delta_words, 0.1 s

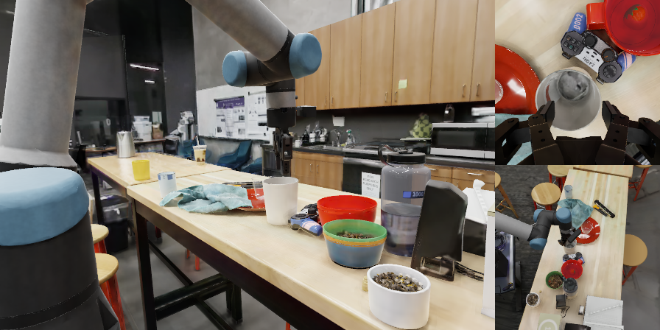R 87 132 791, 0 100 6, 9 6 -99, 57. Camera 291, -1 15 99, 100 5 0

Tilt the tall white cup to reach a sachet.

R left 5 down 1 near 34 tipaway 1 cw 6
